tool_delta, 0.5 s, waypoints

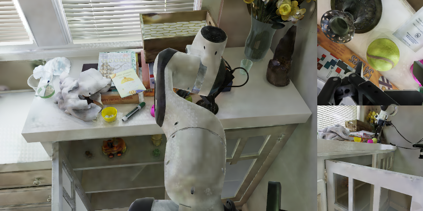R 104 676 659, -11 95 29, -66 15 -73, 79. Camera 757, 0 74 67, 100 0 0

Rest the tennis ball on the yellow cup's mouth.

R502498557500501502499
